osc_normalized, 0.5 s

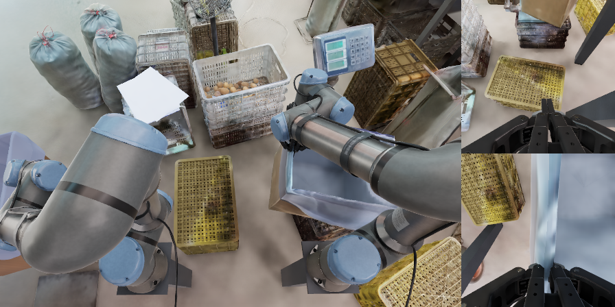R 378 -207 857, -34 9 -94, -12 -99 -5, 6. L 253 408 852, 15 -59 -79, -96 -28 3, 2. Camera -81 3 1733, 47 1 -88, -1 -100 -2

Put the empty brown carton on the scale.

[-0.020, -0.151, -0.088, -0.042, 0.077, 0.094, 1.00, 0.000, 0.000, 0.000, 0.000, 0.000, 0.000, 0.97]
